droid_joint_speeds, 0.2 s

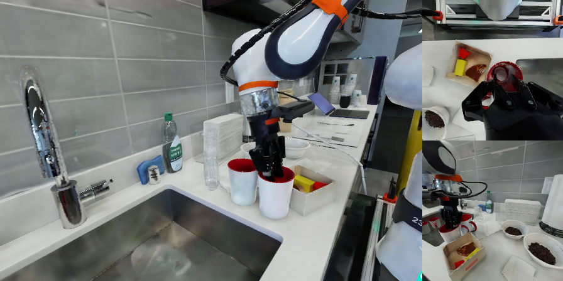R joints -124 27 121 -161 -29 127 24, 288 10 100, -26 -1 -97, 0 100 -1, 43. Camera 92 452 354, 65 -70 -31, -74 -67 -4

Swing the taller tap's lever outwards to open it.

[0.01, 0.00, -0.01, 0.00, 0.00, 0.00, 0.01, 0.50]
